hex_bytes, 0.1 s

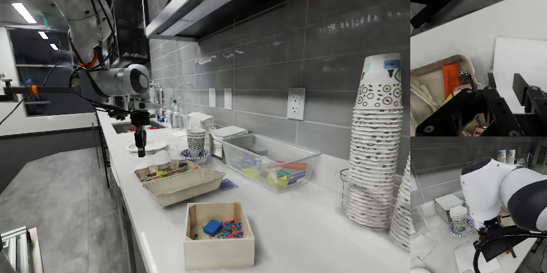R -263 262 811, 1 98 -21, -14 21 97, 28. Camera 341, -1 24 97, 100 3 0

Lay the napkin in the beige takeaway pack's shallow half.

8127F186C837801804ADC
